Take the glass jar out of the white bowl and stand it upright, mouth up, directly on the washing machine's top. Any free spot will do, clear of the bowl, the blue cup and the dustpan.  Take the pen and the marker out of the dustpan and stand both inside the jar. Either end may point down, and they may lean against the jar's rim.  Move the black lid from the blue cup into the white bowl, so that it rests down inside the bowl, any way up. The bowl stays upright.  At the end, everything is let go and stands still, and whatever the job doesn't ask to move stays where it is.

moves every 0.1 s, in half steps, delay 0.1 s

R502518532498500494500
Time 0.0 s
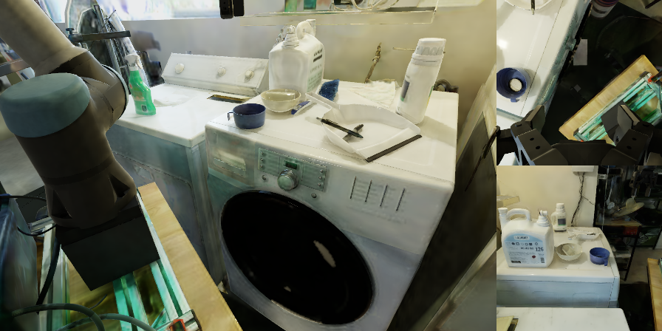C533 R494507386500600498482498402085

R507534565498498487500
R510558609497498478500
R514580642497496473500
R513594667496496469500
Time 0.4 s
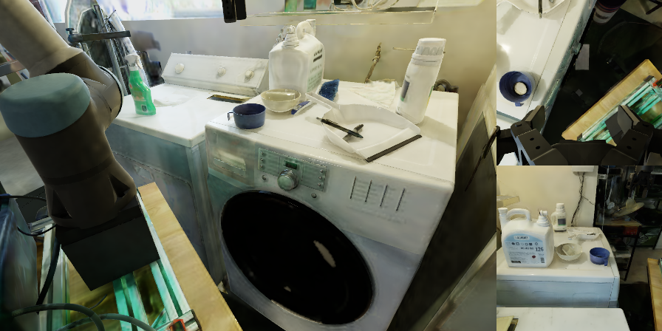C533 R495510392505600498483499401085

R514602681497496466500
R514606689495496465500
R511606692497496463500
R511608692497494463500
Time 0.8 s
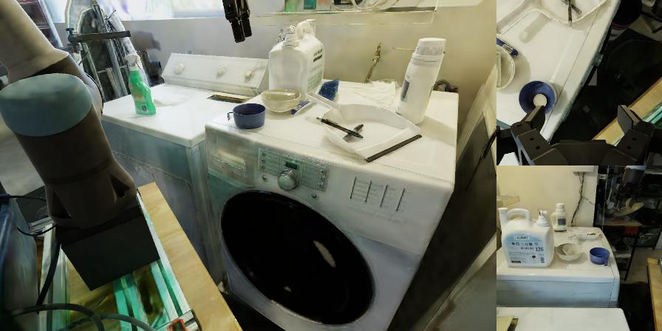C533 R498520413519598496484499401085

R511608692497494463500
R510608691495494465500
R510608691494496463500
R511606692494496463500
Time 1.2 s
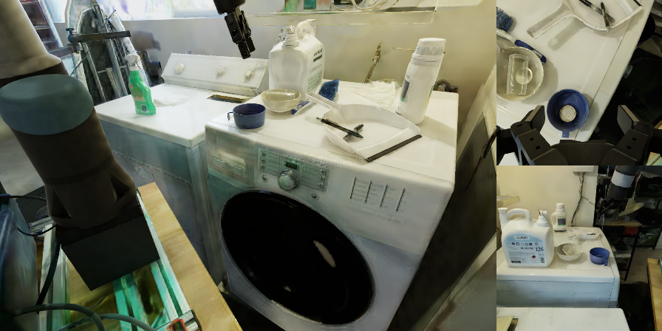C533 R500533437535594495487500401085

R511606692496496462500
R516608685495496465500
R521608674497496466500
R527600629498496475500
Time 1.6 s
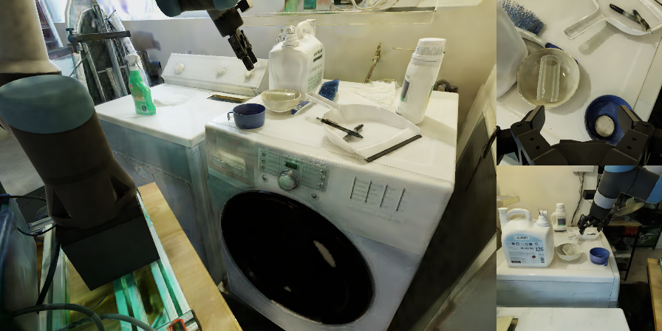C533 R503545460549587494488500401085

R530590588498498482500
R524566549498498489500
R516544523
R508526512
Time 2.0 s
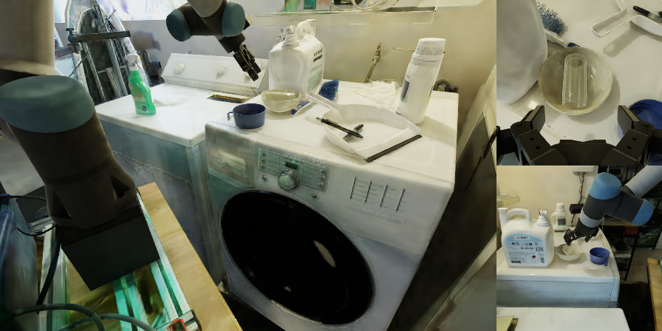C533 R506555472556582494489500401085

R503516505
R501510502
R498506501
R497504499
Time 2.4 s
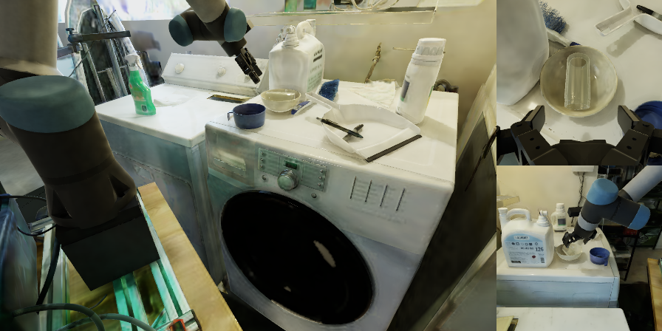C533 R507557473557582494489500401085

hold
hold
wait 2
R516512499500502500477
R532524500500502500477
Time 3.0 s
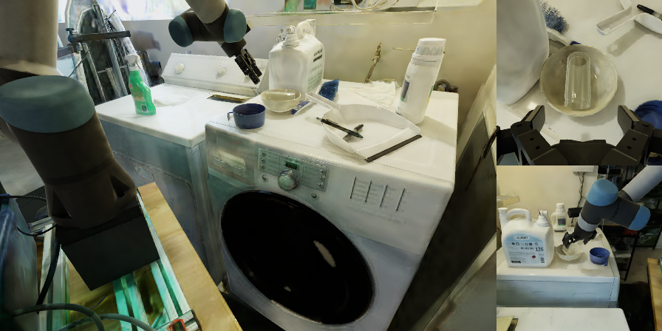C533 R507558473557582494490500401085

R552540501500504500477
R569552502
R573560501500504500492
R572566500
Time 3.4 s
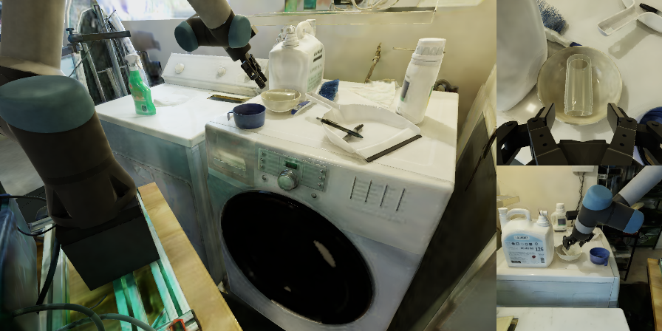C533 R511562473557582493489499401062

R565566497
R560564496
R545552496
R534538497
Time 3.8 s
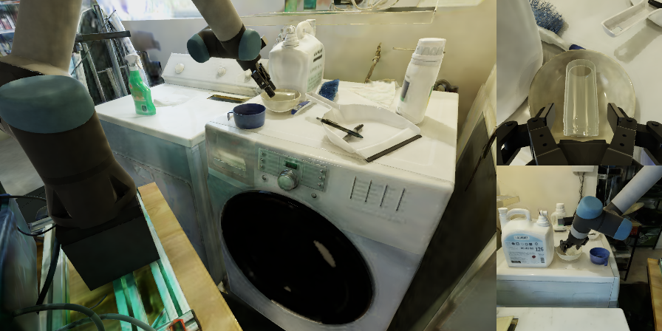C533 R519570473557582492488499401062

R522524497
R515514497
R511506498
R507502500
